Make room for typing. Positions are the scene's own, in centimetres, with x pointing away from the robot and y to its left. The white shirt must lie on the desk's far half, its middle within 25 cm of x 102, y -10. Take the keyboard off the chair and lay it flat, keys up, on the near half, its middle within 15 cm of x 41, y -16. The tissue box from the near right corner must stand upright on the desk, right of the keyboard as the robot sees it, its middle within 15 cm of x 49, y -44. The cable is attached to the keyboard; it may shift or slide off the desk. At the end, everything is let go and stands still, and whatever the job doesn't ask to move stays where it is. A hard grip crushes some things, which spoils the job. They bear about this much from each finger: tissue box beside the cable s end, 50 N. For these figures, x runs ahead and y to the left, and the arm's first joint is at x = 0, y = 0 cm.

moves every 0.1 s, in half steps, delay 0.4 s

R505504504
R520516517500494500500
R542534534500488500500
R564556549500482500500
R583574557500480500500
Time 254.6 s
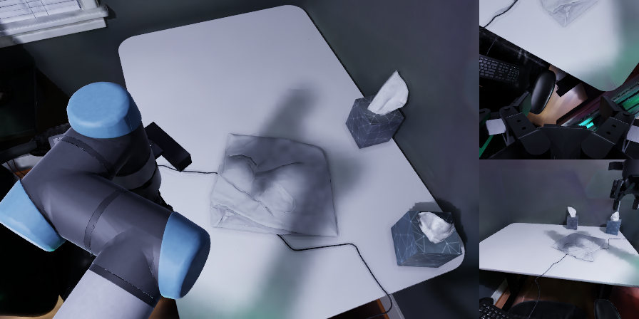C558 R456653317499600498571500429085

R601592559500474500500
R614608556499472502500
R626624547499468502500
R631636536499466502500
R631644522500464500500
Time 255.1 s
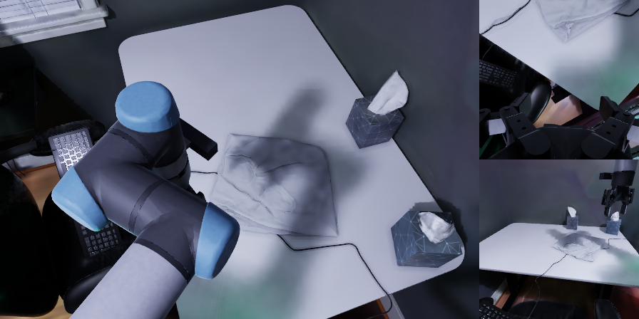C558 R471665329499600499580500440085

R625648507500464500500
R618648492500466500500
R607644479497468501500
R593636470497470501500
R578624464497472501500
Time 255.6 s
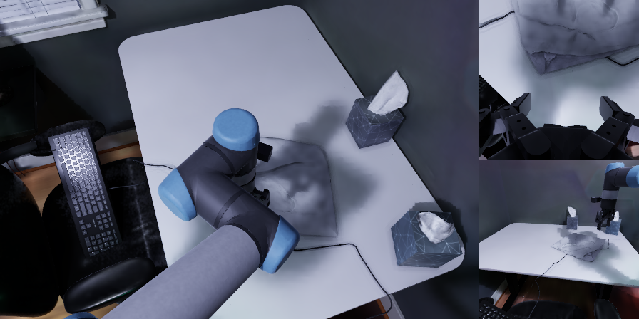C558 R501695337500600500593500463085

R562610461500474500500
R547590462500478500500
R530568470500484500500
R515542479499492502500
R504522489
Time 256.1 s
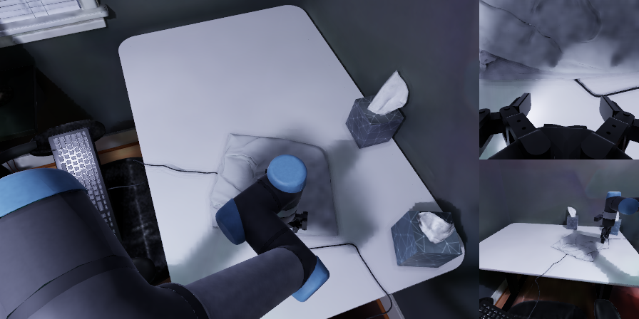C558 R523724332500600500599500486085

R498508493
R495506494
R495504496
R495504496
R495504496
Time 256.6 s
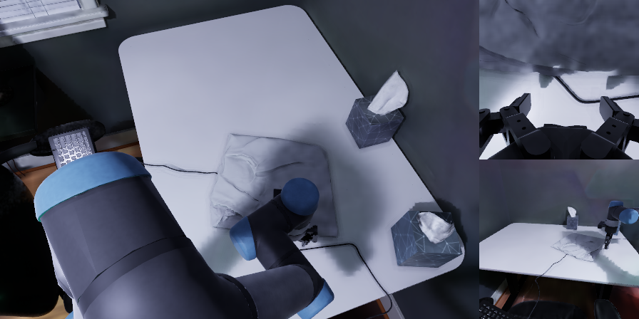C558 R528733328501600500600499493085

R497502497
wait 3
R499502502
R499504502
R499504504
R501504504
R500504506
R500504506
R500502508
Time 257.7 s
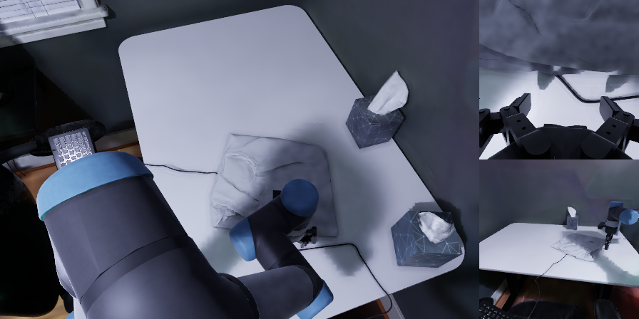C558 R527734328500600500600500493085

R502502507
R501502509
R502502507
R501502509
R502502507
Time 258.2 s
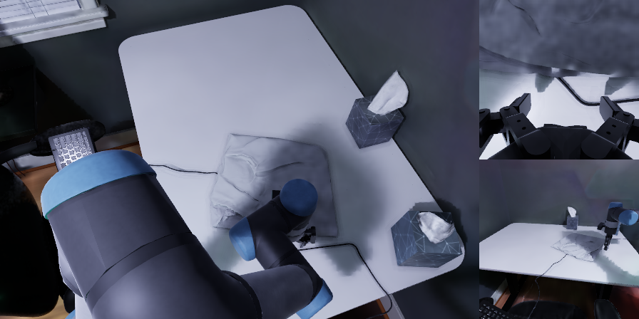C558 R527735329500600499600500493085

R501502509
R501502509
R501502509
R502502507
R500502506
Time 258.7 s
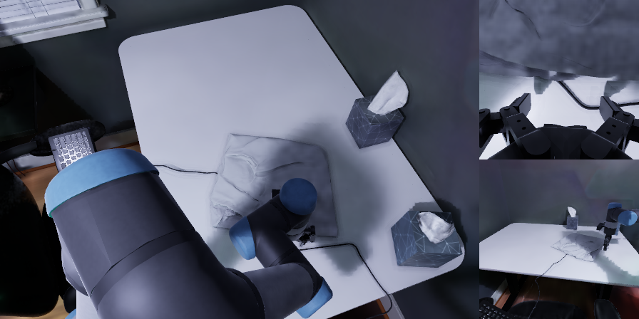C558 R526735329500600499600500493085

R500504506
R502504507
R503504505
R503504505
R500504506
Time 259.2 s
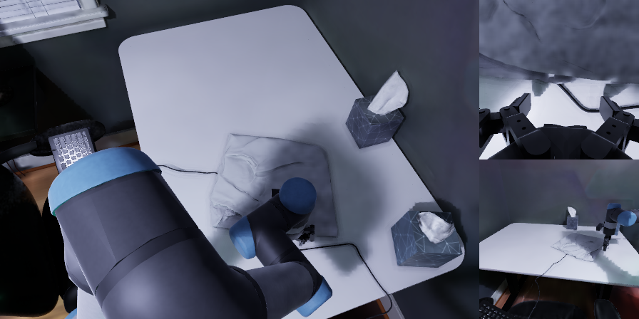C558 R526736330500600500600500493085

R500506506
R500504506
R501504504
R501502504
R503504503
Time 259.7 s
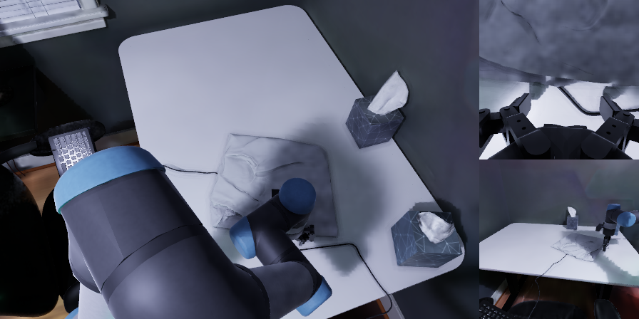C558 R526738331500600499600500493085

R501504503
R501506503
R501504503
R501506503
R499504502
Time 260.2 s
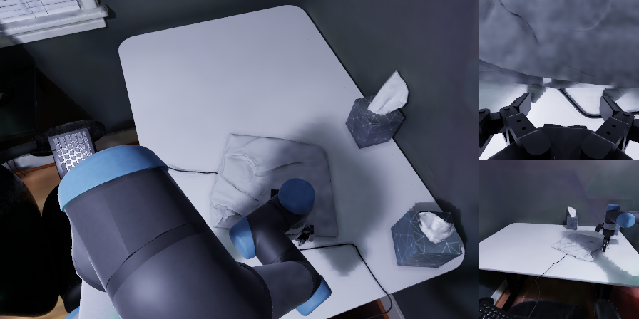C558 R526739331500600500600500493085

R499506502
R500500500
hold
R500498500
R500498500
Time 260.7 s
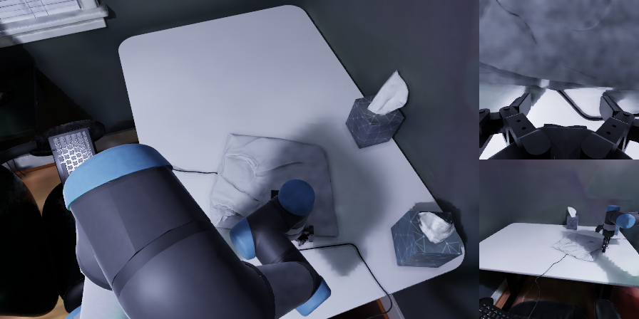C558 R526740331500600500600500493085

hold
R501494504
R501490509
R504490520500498500500
R508492528
R510496535500496500500
R510498535500496500500
R510500535500494500500
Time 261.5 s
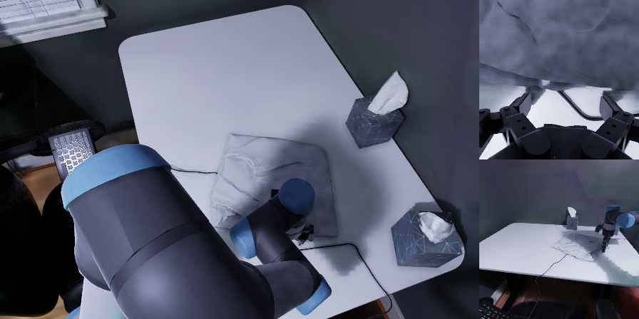C558 R527739332500600499600500494085

R508500534
R508500534501496498500
R508498534501496498500
R508498534500494500500
R508500534
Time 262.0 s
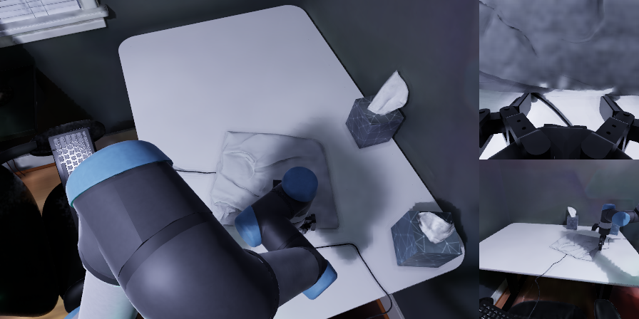C558 R529738339500600499600500497085

R506500535500496500500
R506500535500496500500
R506500535500494500500
R508500534
R506500533501494498500
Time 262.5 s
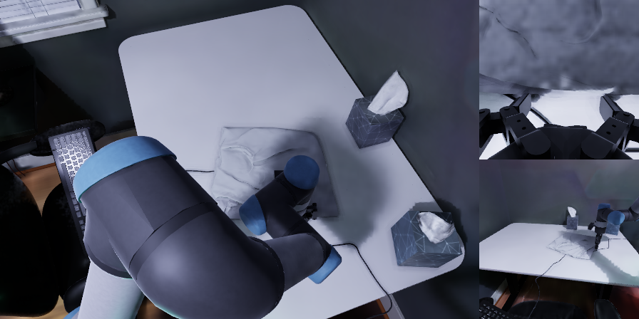C558 R530738346500600500600500500085

R506500533
R504500535500494500500
R506500535
R504500535500494500500
R504500535
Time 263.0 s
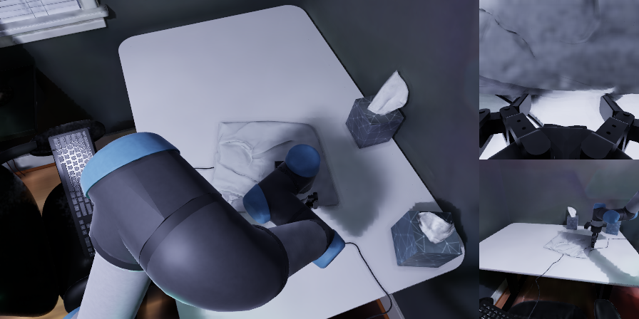C558 R532738354500600500600500504085

R504500535500494500500
R506500535
R504500535500494500500
R504500535
R502500534500494500500
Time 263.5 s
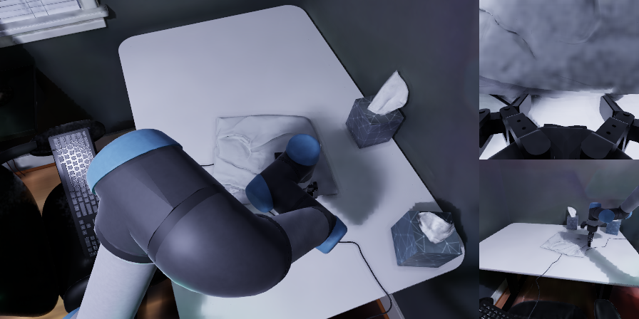C558 R533738361500600500600500508085

R503500537
R501500536500494500500
R501500536
R501500536500494500500
R501500536
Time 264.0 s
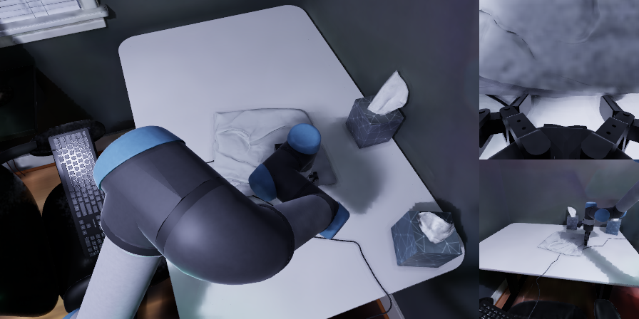C558 R534738368500600500599500511085

R501500536500494500500
R500500534
R499500535500494500500
R499500535
R499500535500494500500
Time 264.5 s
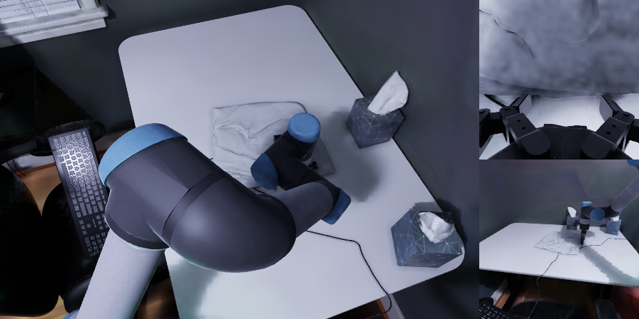C558 R535738376500600500599500515085

R499502535
R499502535500494500500
R499500535
R499500535500494500500
R499500535
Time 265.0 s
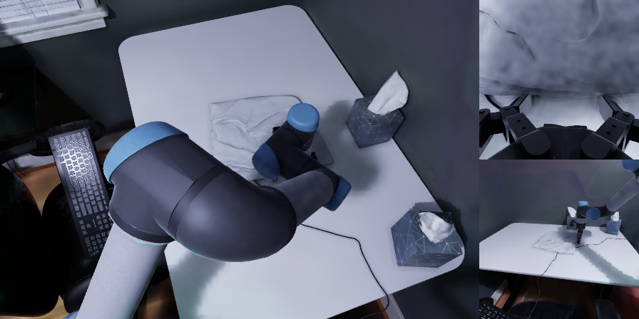C558 R535738383500600500598500519085

R498502535500494500500
R498500535
R497500537500494500500
R497500537
R495502536500494500500
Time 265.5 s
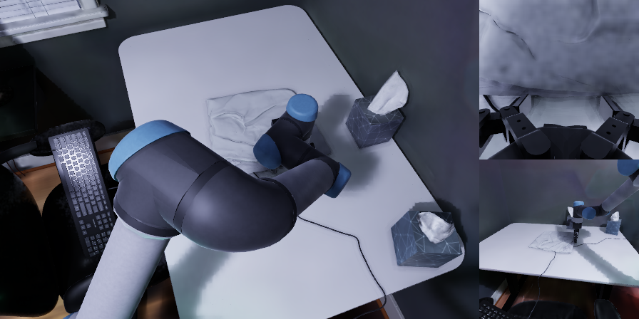C558 R535738391500600500598500522085

R496502534
R498500535500494500500
R498500535
R495500536501494498500
R495502536
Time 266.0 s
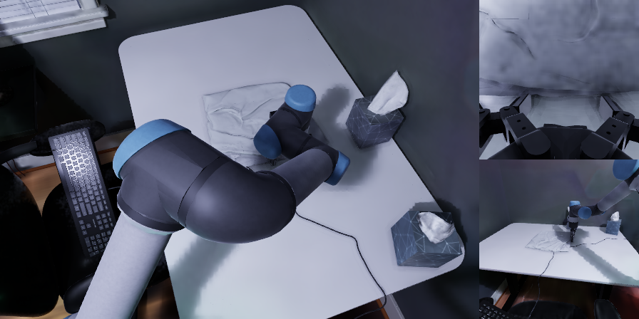C558 R535738398500600500597500526085

R495500536500494500500
R496500534
R494500534500494500500
R494502534
R495502536500494500500
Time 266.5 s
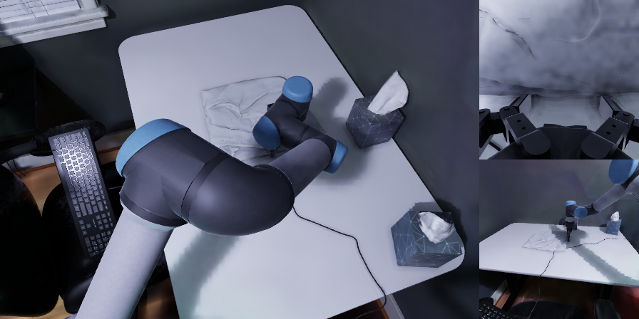C558 R534738406500600500596500529085

R496502534
R496502534498494499500
R494500534
R493500536500494500500
R491500535
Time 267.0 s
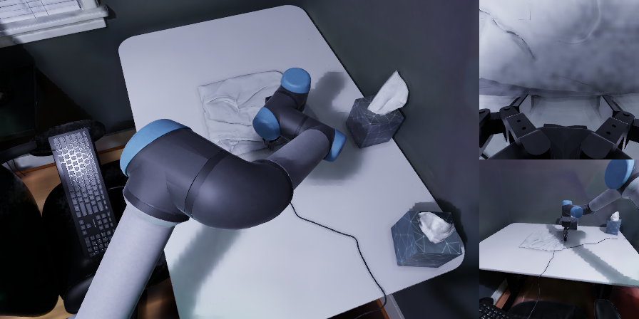C558 R533738413500600500594500533085

R491502535500494500500
R491502535
R493502536500494500500
R494502534
R492502533500494500500
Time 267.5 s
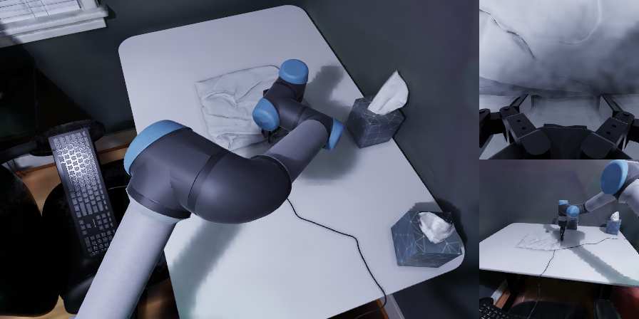C558 R532738420500600500593500536085

R490502532
R489502534500494500500
R491500535
R491500535500494500500
R489502534
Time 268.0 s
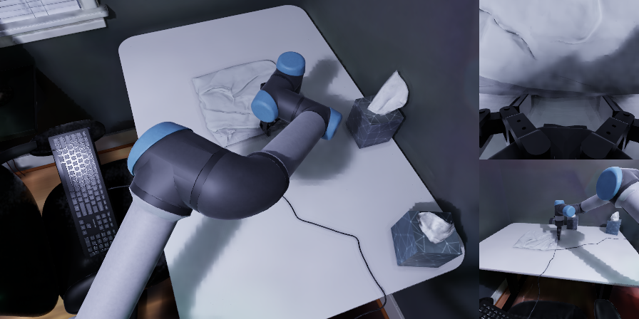C558 R531738428500600500592500540085

R490502532500494500500
R490502532
R500484508500492500500
R507466485500492500500
R519436458500486500500
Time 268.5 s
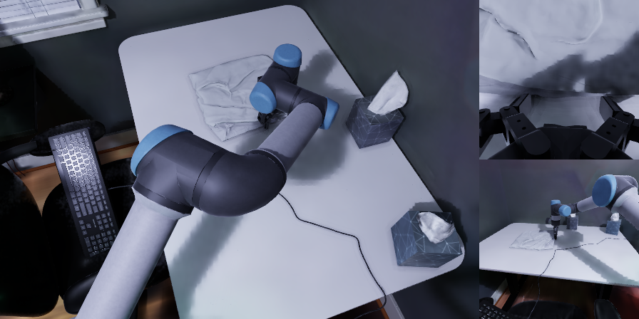C558 R529738435500600500590500543085

R529416448501484498500
R534402439501482498500
R534400439501484498500
R522434463500490500500
R509468484
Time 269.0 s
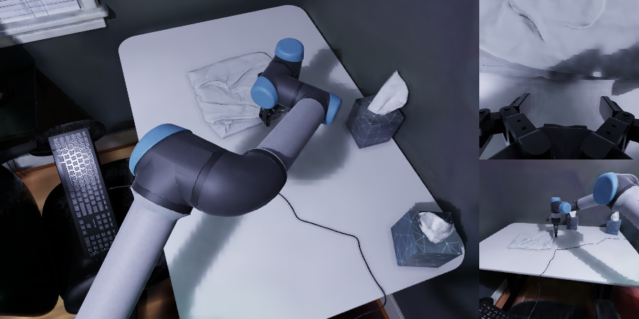C558 R532729431500600499586501550085

R502494501
R500496500
R502496501
hold
R502496501
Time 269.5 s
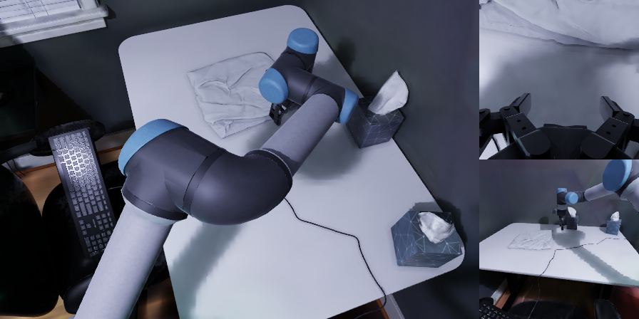C558 R536718423500600499583501556085

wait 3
R508492496
R525480479501496498500
R554460454501492498500
R581442427501488496500
R602426400501486496500
R612414374502484494500
R620404349500480494500
R618398327500478494500
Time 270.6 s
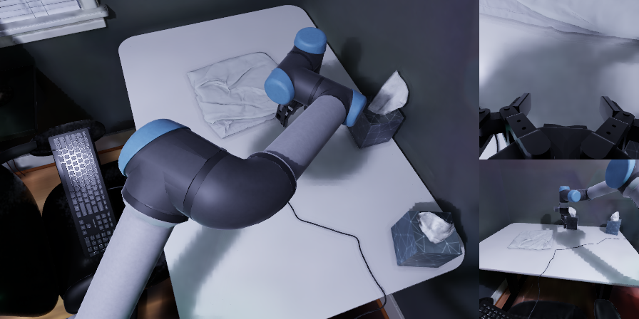C558 R544711416501600500580499560085

R614396309498476493500
R599396294498476493500
R583400287496476492500
R566408282496476492500
R546416284494476494500
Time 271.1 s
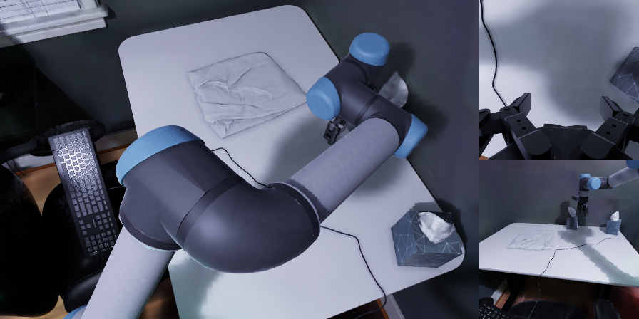C558 R571689381506600501570495572085

R527426291494476494500
R510434304491476495500
R497446321493478496500
R488456341493480496500
R483468367493484496500
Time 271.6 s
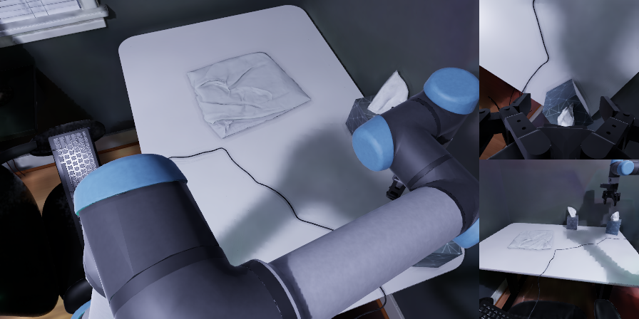C558 R586668332512599498554495584085

R481476393494488498500
R483484421496492499500
R488492452498494499500
R493498481
R499502496
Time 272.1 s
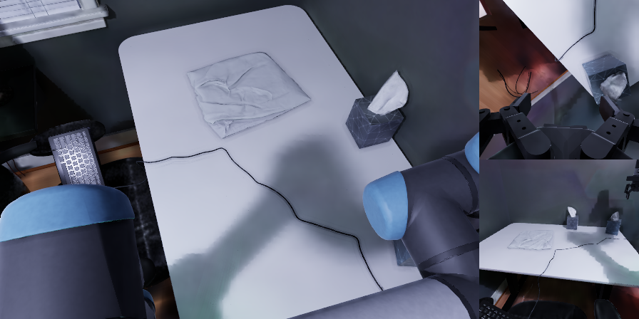C558 R583658297516599495541498591085

hold
hold
hold
hold
hold
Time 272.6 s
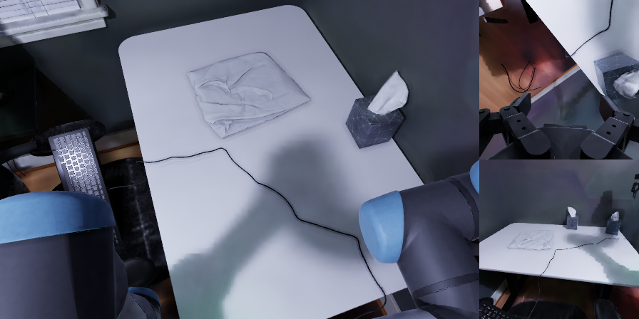C558 R582657291517598494539499592085

hold
R510506503
R537516509499498504500
R576532517500496506500
R613552527500494508500
R639576533501494509500
R654602537501492511500
R658626537503492511500
R654644535500490513500
R639654531501492511500
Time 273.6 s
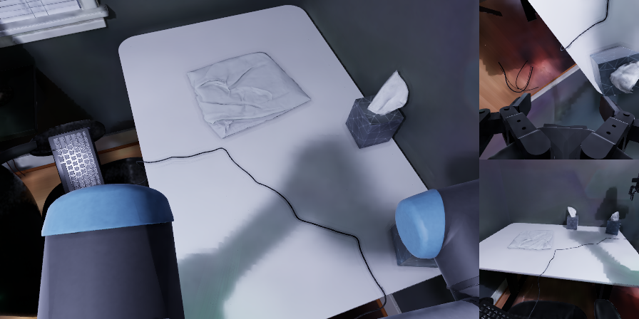C558 R600665295512599495536501593085

R619654527501492511500
R592642522503494509500
R566616516502494507500
R539576510
R518534503
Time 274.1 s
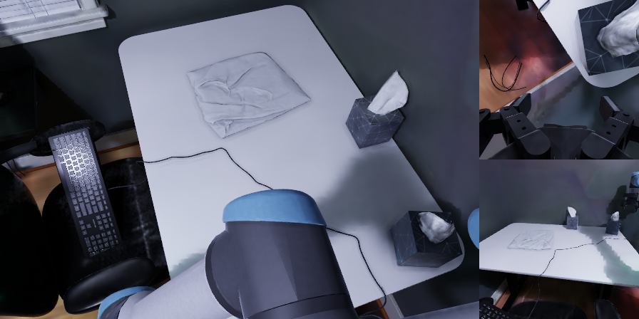C558 R634697302504600496530503595085

R506508502
hold
hold
hold
hold
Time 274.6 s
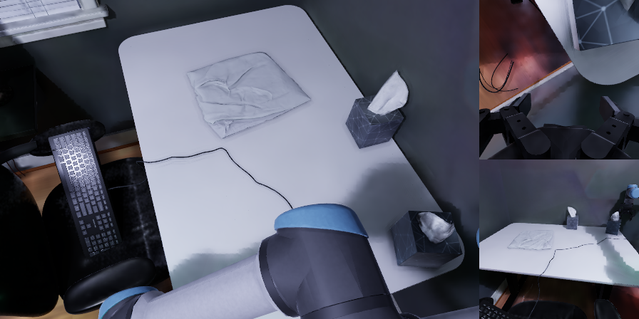C558 R643713304501600497527503596085

R495510509509498505465
R491518516519496508465
R490522518520494508466
R491522516520494508481
R489524515522494509500
R489524515520496508500
R487524515521494507500
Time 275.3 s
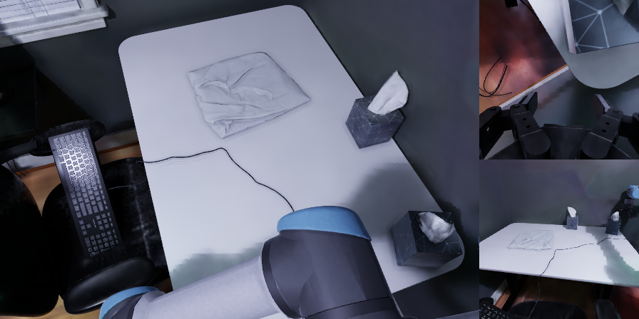C558 R642715307498600506525495597054

R488526517520494508500
R489524515520494508500
R489524515520496508500
R487524515523494507500
R487522515522494509500
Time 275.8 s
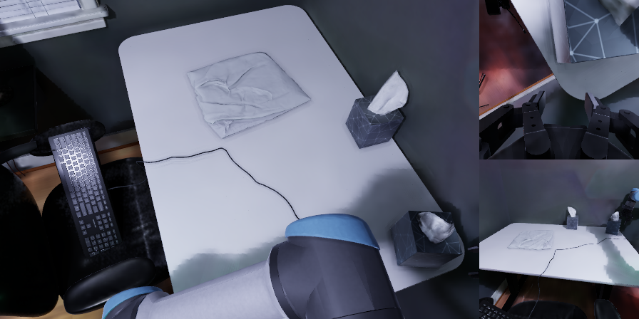C558 R639720311491597522521480596050

R489524515520494508500
R488524517522496509500
R489524515521496507500
R487522515520494508500
R487524515520494508500
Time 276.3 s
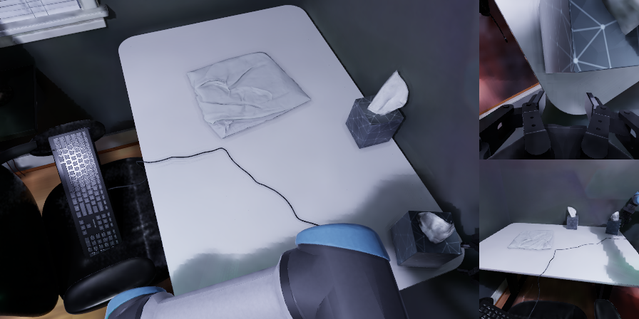C558 R637724315484591537518466592050

R489522515520494508500
R482514509511500505500
R474508504501504504500
R466502500496508505500
R466498502497510503500
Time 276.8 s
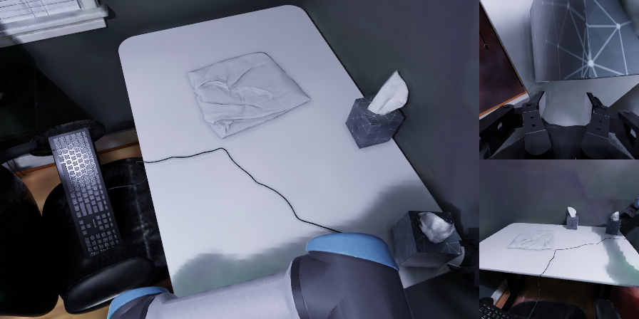C558 R635729319477583551517451586050

R465496504495510503500
R467494504495508503500
R467494504495508503500
R476494503497506503500
R475496505494506505500
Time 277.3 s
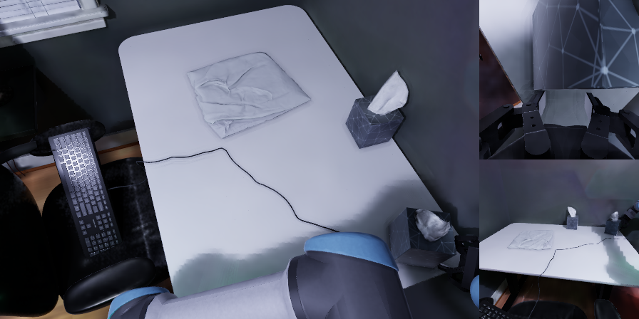C558 R628731319477582552523453585050

R473496506491506508500
R464498508488508511500
R466496508488508511500
R466498508488508511500
R466498508488508511500
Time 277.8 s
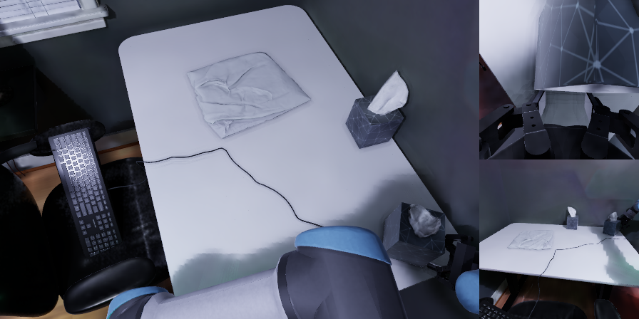C558 R622732320476583550529457586050

R464498508488510513500
R465496510490510514500
R465498510490510512500
R465498510490508512500
R465498510491508510500
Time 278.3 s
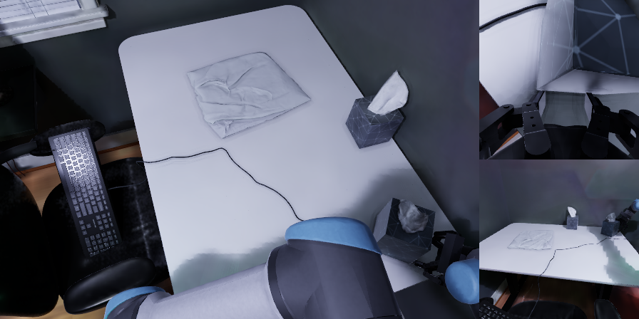C558 R615732321471585544538468587050

R467496511494510506500
R467494511496510505500
R467494513496510505500
R467494513496510507500
R466496515496510507500
